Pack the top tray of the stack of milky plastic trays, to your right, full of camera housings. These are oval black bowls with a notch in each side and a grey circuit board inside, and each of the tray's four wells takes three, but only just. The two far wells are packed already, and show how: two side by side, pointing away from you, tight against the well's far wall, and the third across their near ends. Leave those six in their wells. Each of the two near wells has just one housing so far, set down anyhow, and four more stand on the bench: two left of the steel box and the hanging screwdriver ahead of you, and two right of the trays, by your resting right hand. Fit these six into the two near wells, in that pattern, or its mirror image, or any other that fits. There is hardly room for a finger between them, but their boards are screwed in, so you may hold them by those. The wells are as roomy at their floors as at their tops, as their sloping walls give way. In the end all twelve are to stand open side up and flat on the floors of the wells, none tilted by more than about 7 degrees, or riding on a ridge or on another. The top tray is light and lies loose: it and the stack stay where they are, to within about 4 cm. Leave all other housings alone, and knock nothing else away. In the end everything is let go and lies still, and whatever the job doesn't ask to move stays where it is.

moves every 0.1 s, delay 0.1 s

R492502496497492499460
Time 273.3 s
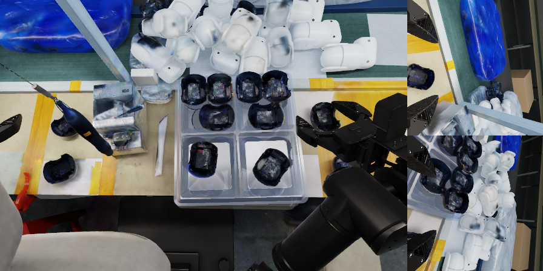C574 R557642309469559575593501538092e525634208 L364640311523557579596503471093e371632192

R484503493495483497460
R476506489492473494465e546482484
R470509485489467493482e556475484
R466512480488462489500
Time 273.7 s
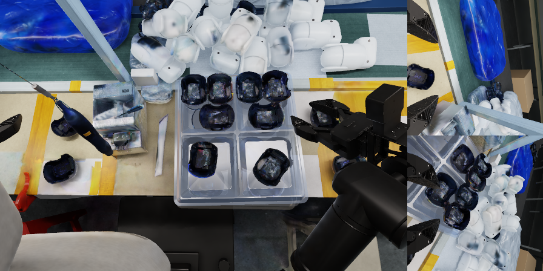C574 R548643305450568554573500568053e537629206 L364640311523557579596503471093e371632192

R463512480490459488500
R462511481492458487500e548465505
R464512481493459485500e548461510
R464512479496458484500
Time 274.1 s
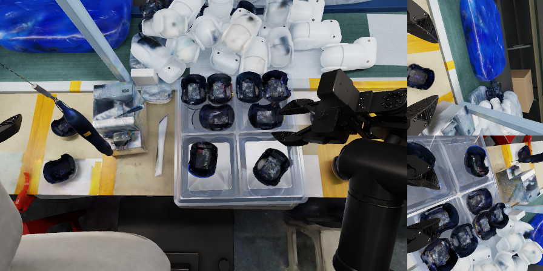C574 R532647297445583513522499598053e556616208 L364640311523557579596503471093e371632192

R463511480498458485500
R463509482501458485500e527466528
R463508483503458485500e524467531
R463509481505458485500
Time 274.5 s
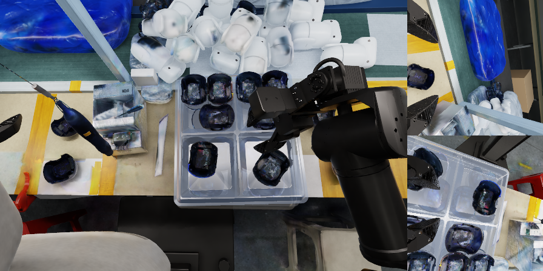C574 R517651289465593486462499593053e566605218 L364640311523557579596503471093e371632192

R463509483508458486500
R462508483510457489500e499494530
R462509484511457490500e498493531
R465510485512460492500
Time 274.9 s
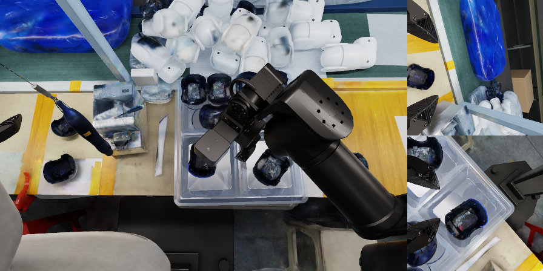C574 R502655282491599487416500554053e567602229 L364640311523557579596503471093e371632192

R465510486512462494500
R473508489509472497500
R481505492506482499500
R491502498503492500500e502493508
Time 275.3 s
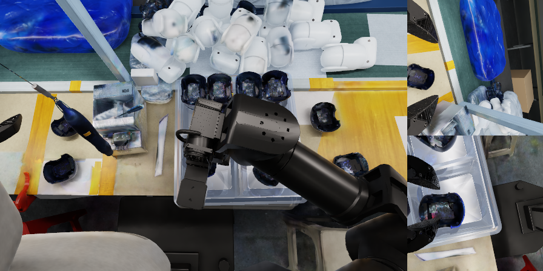C574 R492659277500600499401500515053e564603236 L364640311523557579596503471093e371632192

R496500499e504491506
R502499501
hold
hold
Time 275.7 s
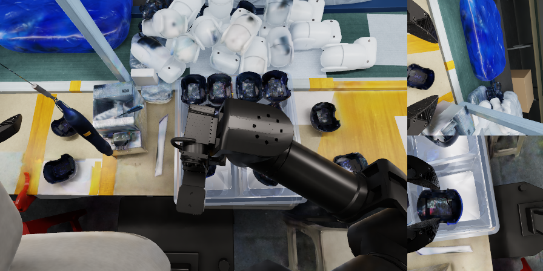C574 R491659277499600500401499513053e564602237 L364640311523557579596503471093e370632192

hold
R498508504 L502509490495506503461
R496517508 L504519481490512505461
R496520506 L506534466484519511465
R498517503e502493508 L507544455480525516481
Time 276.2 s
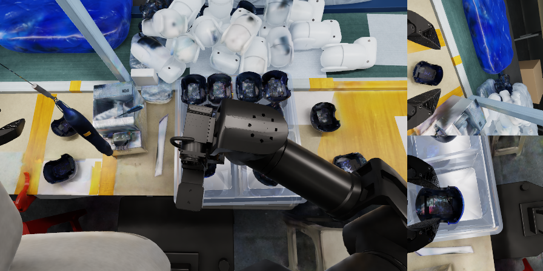C574 R490663279499600500401499513053e563603238 L366647304530568567589505455058e359625189

R499516500e505489508 L509551448479529521500
R503515501 L509552446480530523500
R502510500500500499472 L511554449483527522500
R501504500500500499472 L509554454486524520500
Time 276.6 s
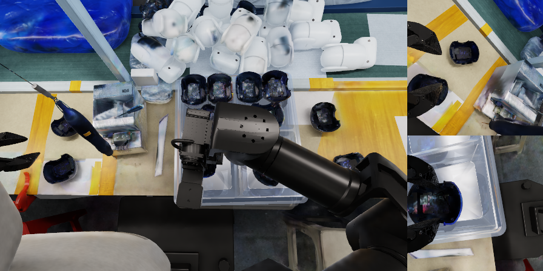C574 R490669279500600500401500513047e564601240 L369666285524590535562513423054e339610186

R500502500500500500478e503491506 L509543465491517514500
R500502500500500500488e504489507 L506530476494511509500
R509498492500497500488 L504516487497505504500
R517494484500495500488 L501506496
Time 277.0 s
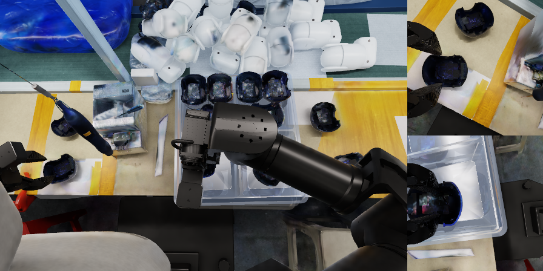C574 R490669279499600501401499511038e566596239 L372679275516596523546513412054e331602189

R525495477500492499490
R529499473500491499490
R527501475499492499490
R523501480499494500490
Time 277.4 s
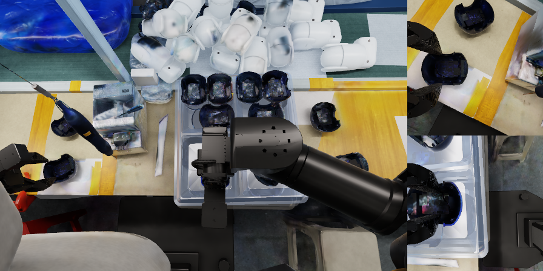C574 R501668269500600500400500500038e573587233 L372679275516596523546513412054e331602190

R515503488500497500490
R510504492
R503503495500499500514
R501502497500500500512 Le504503497
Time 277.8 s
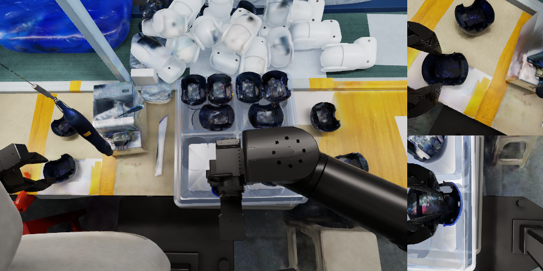C574 R505669266500600500400500497039e576582229 L372679275516596523546513412054e331602190

R501499499500500500510 Le504504497
R500496499 L502500499
R500486500
R500477501
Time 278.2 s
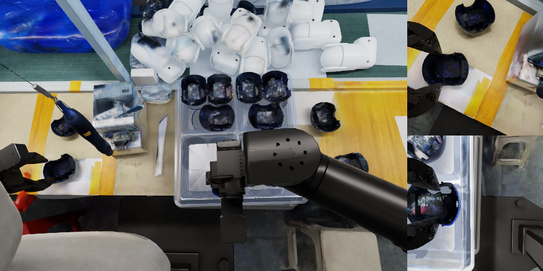C574 R505667265500600499400500497048e577579228 L371679275515596523546513412054e331603189

R514471506501508500500
R527469509501516500500
R546481514501526499500
R555495516501533499500
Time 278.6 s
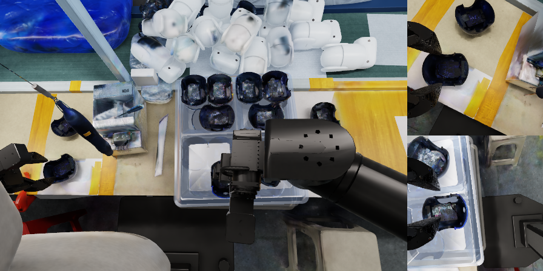C574 R514656268498600500402498519048e579566222 L371679275515596523546513412054e331603189

R557501514500532498500
R551502510499528499500
R537502507499520499500
R527501505500514499500
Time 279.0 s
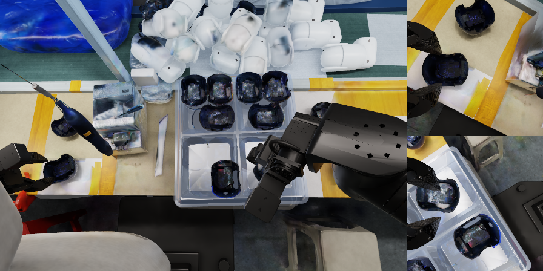C574 R534657273500600500417500556048e580552214 L371679275515596523546514412054e332603189

R512501502500507500500
R506500501
hold
hold
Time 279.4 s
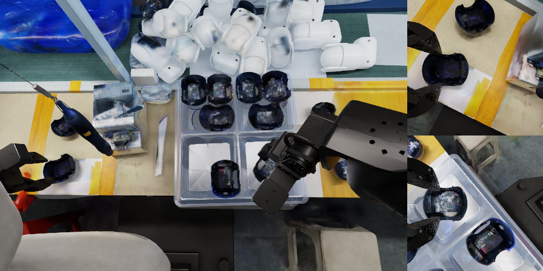C574 R536657274500600500420500560048e579551213 L371679275515596523546513412054e332604190

hold
R500512500 L503512502
R499523500500499500500 L506523505
R499525497 L505525504
R499521498 L503521503
R500518499 L501518502
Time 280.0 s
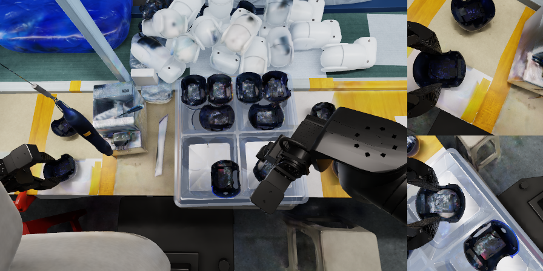C574 R536665274500600501420500560048e580555215 L373688277515596523546514412054e334606191

R499517498 L500517501
R500510499499500500476 L500510501500500500472
R500504499499500500476 L500504500500500500472
R500501499500500500482 L501501501500500500478
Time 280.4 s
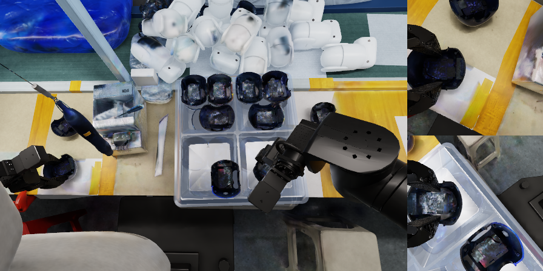C574 R536669274500600500420500560038e580558217 L373692277515596523546514412039e335608191

R500501499500499500488 L500501501500500500487
R494497496500489500488 L500487500500500500487
R489493492500479500488 L499474500500500500487
R483495491501468500490 L504453499501504499490
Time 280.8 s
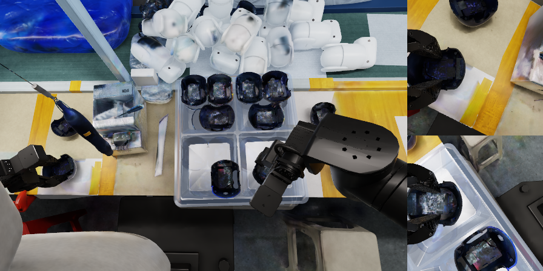C574 R534668271500600499412500547038e580559217 L373687277516596522546513412039e333606190

R479498490501461500490 L508440496502508498490
R480500490500467501490 L524444487504523492490
R484500494501475501490 L537455477505536488490
R489502496501486500490 L544468474502535490490
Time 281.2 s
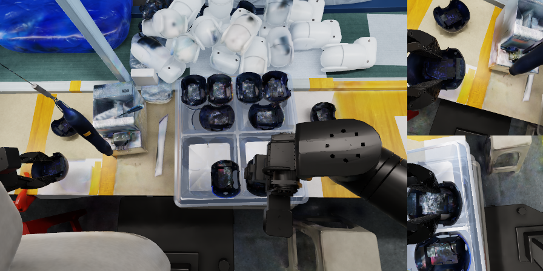C574 R528668267500600500400500501038e580563220 L385666271534592518517513402039e328598189

R491503496500495500490 L550476480501531493490
R495502497500499500514 L563483488501526496490
R498501498500499500512 L568489493501520499490
R498499498500499501510 L572490492500520500490e504532587
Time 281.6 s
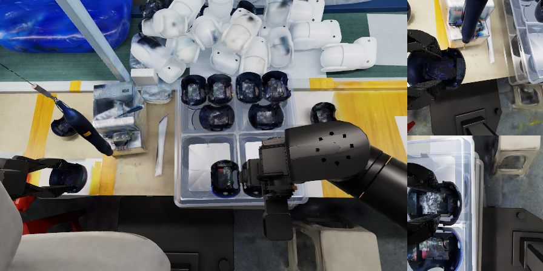C574 R526669266500600500400500497046e580565221 L408659266544590505484514402039e326597198

R499497498 L573491491500520501490e531555580
R500483499 L584491492500525500490e553566585
R500470499 L595490491501531501490e570563596
R523469506501511499500 L599493491503542503490e581547606
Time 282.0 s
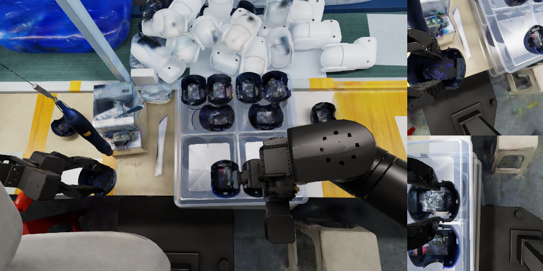C574 R525663265499600499400499497048e580559218 L430657265543590495464512408039e337610226

R545474509501523499500 L598495493505550505490e588524608
R565486511501532498500e493448478 L585499499508552506490e585501596
R571496510500535499500e491458484 L571501504509547505490
R575502507499536498500 L560503504508541504490
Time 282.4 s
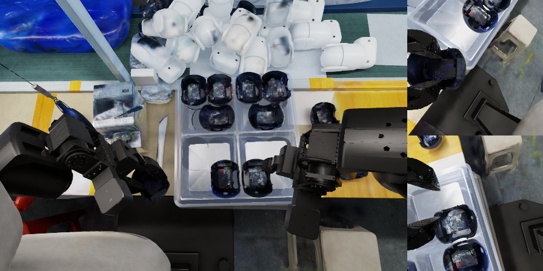C574 R546656270498600501407498537048e578545211 L464657263527593476412514455039e366616259

R575502508499537499500 L558502504508537503490
R573504507499537499500 L542502504506527502490e550467537
R575505508499537499500 L529501503504518501490e533466530
R568518506499534499500 L511502506504508501490
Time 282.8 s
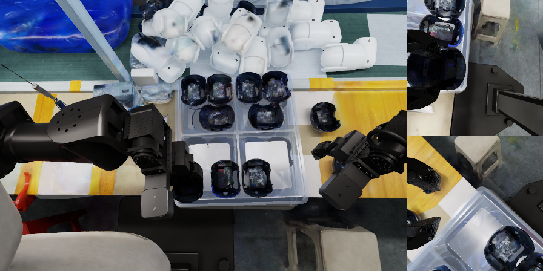C574 R575657275499600500439499579048e578543210 L483657263515596475401514495039e386608274

R564532507500532499500 L503502502502502501490
R548545503499525500500 Le499485510
R541550502499520500500 Le498481512
R526540501500514501500 L497500504
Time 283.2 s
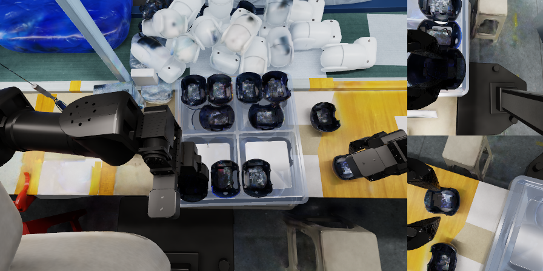C574 R597673278500600501473499596048e579552214 L484657263514596476401514497039e388603278

R519527500500510500500 L497501502
R509512501500505500500
R502505500 Le499489507
Le499489506
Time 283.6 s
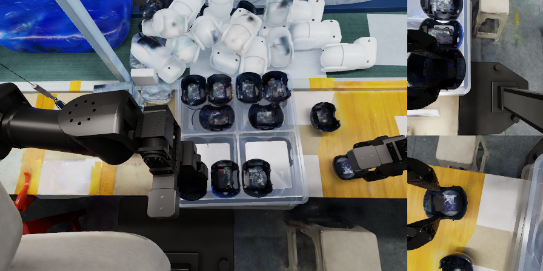C574 R602679278500600501482499598048e580560217 L484657263514596476401514497039e388601279

L499500502
hold
hold
hold
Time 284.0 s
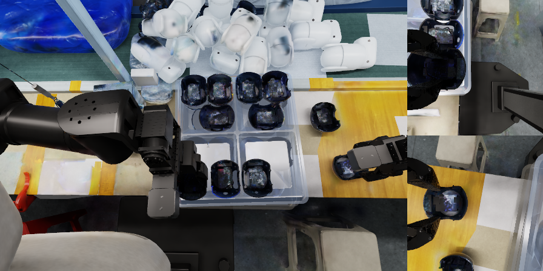C574 R602680278500600501482499598048e580560217 L483657264513596476401513497039e388599280

hold
hold
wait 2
R500511499 L499501501
R499523499 L498501502
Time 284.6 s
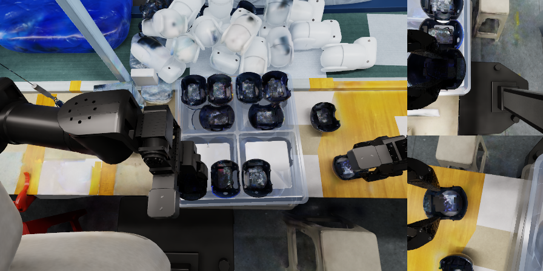C574 R602681279500600501482499598048e580562218 L484657264514596476401513497039e388599280

R499525498 L499507501
R500520498 L501512501e500495503
R501516500 L501515500e501495503
R500516500 L500515502
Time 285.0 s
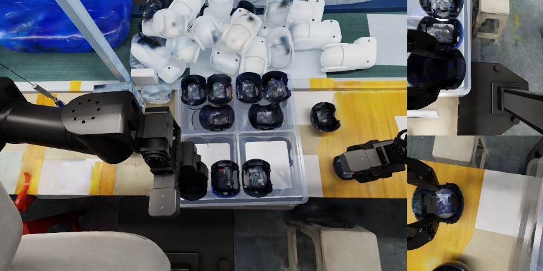C574 R601690278500600501482499598048e580567220 L484661264514596476401513496039e388598281

R501509500500500499476 L500515500
R501503499500500500476 L499515499
R500500500500500500481 L499514498
R501500500500500500488 L498513498
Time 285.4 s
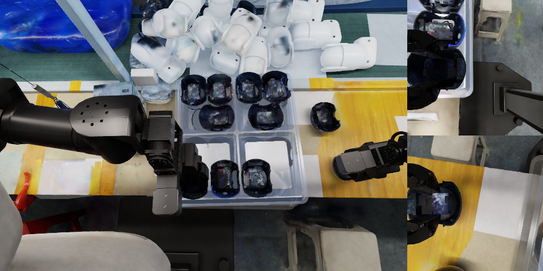C574 R601692278500600500482500598038e580569220 L484666264514596477401514497039e388599280

R499489500500499500488 L499510499499501501514
R497477500500498500488 L498506499499501501511
R496457500500496499490 L500499500500500500509
R494444501501495499490 L500496499
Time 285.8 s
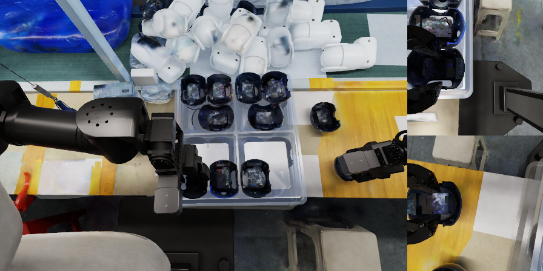C574 R600684277500600499479501598038e580562218 L483668264513596476401513497049e388599280

R488437501501490500490 L498483499
R482438498500486500490 L496471501
R466452497501474500490 L475468502499495499500
R453465494501464500490e491465492 L454472502498490499500
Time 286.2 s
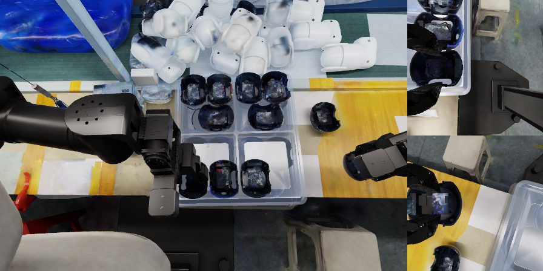C574 R593660276500600500457500590038e579546213 L480659264514596476401514495049e381597280

R444484491500460501490e494477497 L437485501498487500500
R445495490500459500490 L432495499497485500500
R441501489500458500490 L428501498496482500500
R442499492501458500490 L428501500496481499500
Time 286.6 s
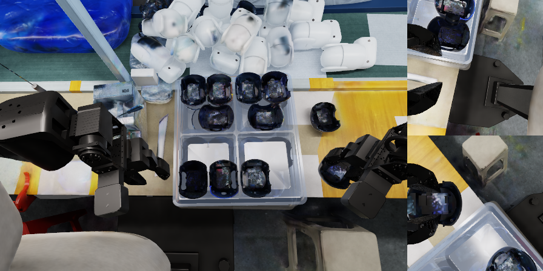C574 R570657270501600499414501550038e577540211 L453656264520595475405513473049e354594270

R446500494501462501490 L428503501496475500500
R450500494500465501490 L427505502495470501500
R463500496500474501490 L427506502493465501500
R474499499501483501490 L426508505492460501500
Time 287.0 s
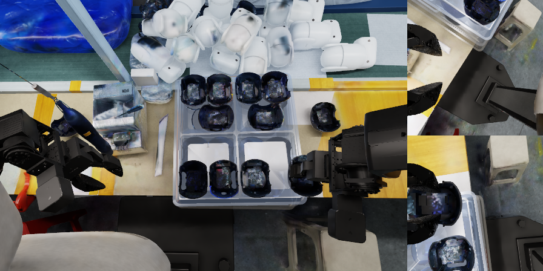C574 R551658266500600499400500504038e578543212 L425657264531593478424510436049e327583246

R488499501501492500490 L425509507492458501500
R495499501501497500490 L425509507492458500500
L432512518494457498500
L437515529495455497500
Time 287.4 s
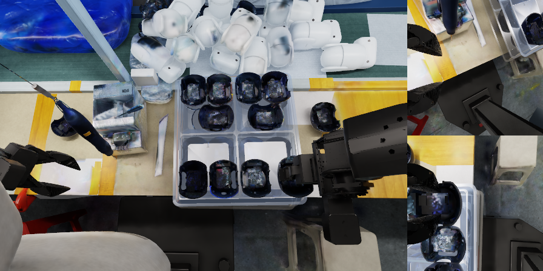C574 R548658267500600500400500497038e578545213 L398660268544589492476503403049e315565222

L450519542497455496500
L460521553499455495500e500495501
L468523559501456495500e500505512
L471524561502457496500
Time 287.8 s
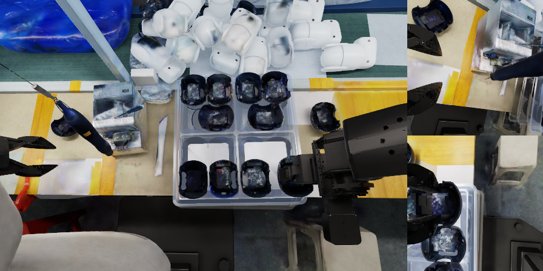C574 R548658267500600500400500497038e578545213 L380668289547585522542501409049e315561217

L475523558503461496500
L476523555503464496500
L483520541502480498500
L490517527500495500500
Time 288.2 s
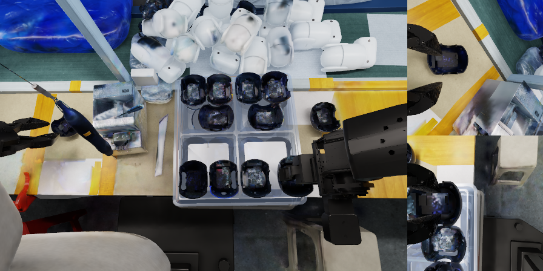C574 R548658267500600500400500497038e578545213 L370677310535582545579501439049e315567223

L495509514
L499502506
hold
hold
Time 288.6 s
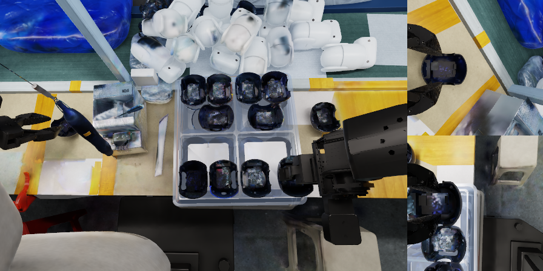C574 R548658267500600500400500497038e578545213 L369679313534582545579500439049e316572227

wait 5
R498501499 L505507506
R497502498 L509514511500502500500
R497507498 L512518513
R498511499 L511520513
R497515498 L508519507
